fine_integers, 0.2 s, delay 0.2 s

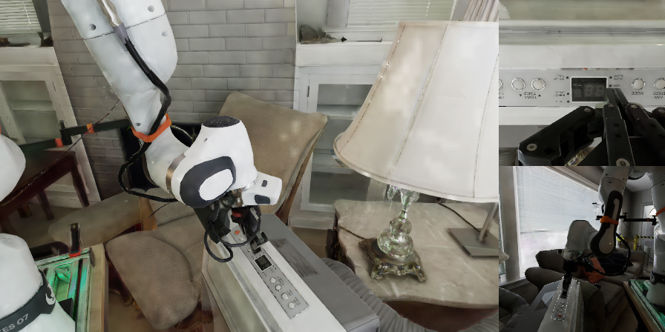R 462 31 292, 19 2 -98, -5 100 1, 0. Camera 240 -461 793, 35 82 -46, 91 -41 -2
46188,3101,29177,-709,29454,217,43

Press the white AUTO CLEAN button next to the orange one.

45475,8783,28676,-726,29417,300,4
